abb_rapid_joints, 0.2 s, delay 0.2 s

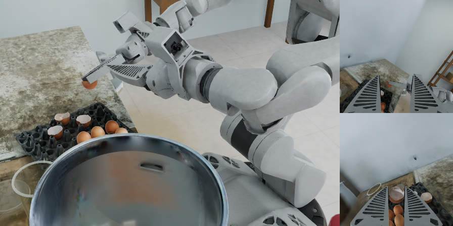R joints -78 -27 -13 -136 51 -9 -32, 543 -149 205, 96 11 -25, -3 -86 -50, 41. L joints -49 70 117 -89 -96 10 -64, 547 91 395, 12 -98 -18, -88 -19 44, 84. Base. Camera 886 755 805, -44 -66 -61, -83 55 0
T_ROB_R: MoveAbsJ [-78.2,-26.7,-13.3,-136.2,51.0,-9.3,-31.9], vmax, fine, tool0;
T_ROB_R: g_MoveTo 40.8;
T_ROB_L: MoveAbsJ [-49.2,70.4,116.7,-88.7,-95.8,10.1,-63.6], vmax, fine, tool0;
T_ROB_L: g_MoveTo 83.8;
Set_base [0.0,0.0,0.0];

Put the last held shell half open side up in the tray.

T_ROB_R: MoveAbsJ [-81.6,-37.5,-7.7,-134.8,38.8,-19.8,-28.8], vmax, fine, tool0;
T_ROB_R: g_MoveTo 37.7;
T_ROB_L: g_MoveTo 85.4;
Set_base [-0.1,0.0,0.0];
